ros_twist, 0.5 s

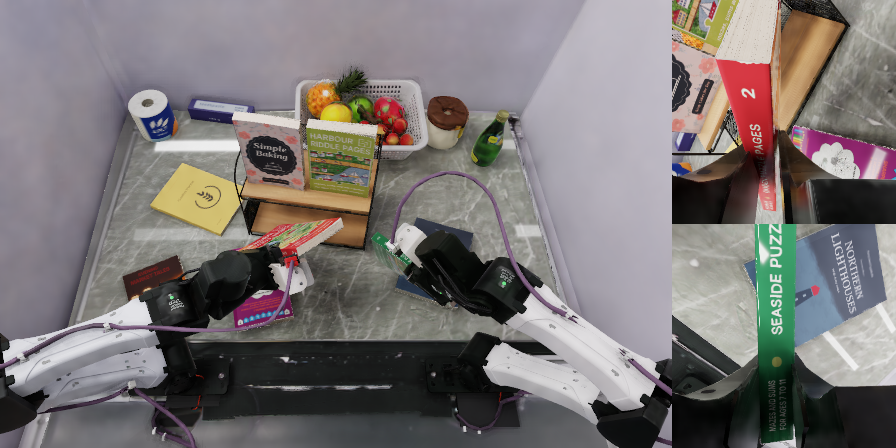R 154 -209 172, 54 20 -82, 72 -62 32, 21. L 197 94 221, 70 -62 -36, -66 -35 -67, 15. Camera -185 2 969, 51 -2 -86, -1 -100 2

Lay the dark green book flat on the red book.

right_twist: {linear: {x: 0.024, y: -0.080, z: 0.050}, angular: {x: 0.18, y: 0.01, z: -0.36}}
right_gripper: {position: 0.000}
left_twist: {linear: {x: 0.025, y: -0.035, z: -0.083}, angular: {x: 0.41, y: -0.20, z: 0.23}}
left_gripper: {position: 0.000}
